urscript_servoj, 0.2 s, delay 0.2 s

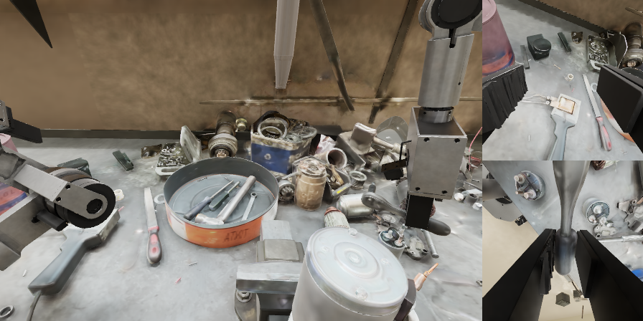R joints 65 51 -21 -78 128 109 2, 491 -292 178, -9 -16 -98, 86 -52 1, 20. L joints -35 94 -106 -111 63 148 24, 596 418 264, 78 1 -62, 20 -95 24, 72. Base. Camera 207 4 441, 87 -2 -49, -2 -100 1
servoj([1.1296, 0.8818, -0.3752, -1.3546, 2.2253, 1.9014, 0.0399]) # right
rq_move(184) # right
servoj([-0.6081, 1.6429, -1.8430, -1.9413, 1.1044, 2.5881, 0.4245]) # left
rq_move(0) # left
set_base([0.000, 0.000, 0.0000])

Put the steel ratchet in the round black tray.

servoj([1.0171, 1.1392, -0.3065, -1.0564, 2.0923, 1.8539, -0.2077]) # right
rq_move(255) # right
set_base([0.000, 0.000, 0.0002])
